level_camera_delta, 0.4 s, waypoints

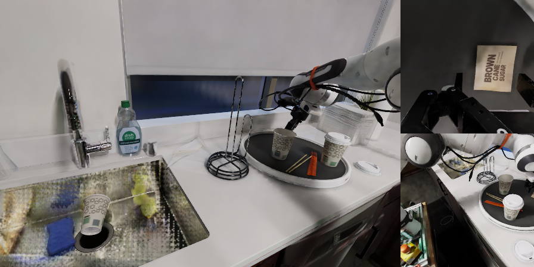R 457 372 894, -21 97 16, 64 1 77, 66. Camera 421, 3 40 92, 100 -7 0

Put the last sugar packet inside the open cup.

R507508508502504500501
